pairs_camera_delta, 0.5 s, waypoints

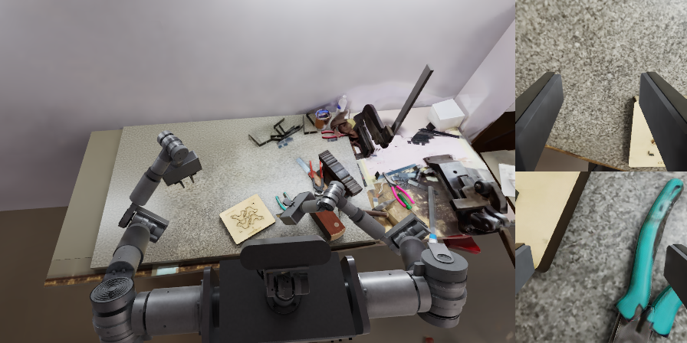R 115 173 1284, -45 18 87, 62 -64 45, 64. L -295 48 1201, 3 53 85, 85 -46 25, 37. Camera 1246, -2 -53 -85

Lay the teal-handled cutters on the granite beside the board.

R: position x=+31 y=-10 z=+11 rotation rx=-5.0 ry=+21.0 rz=+17.7 | L: grip=-1
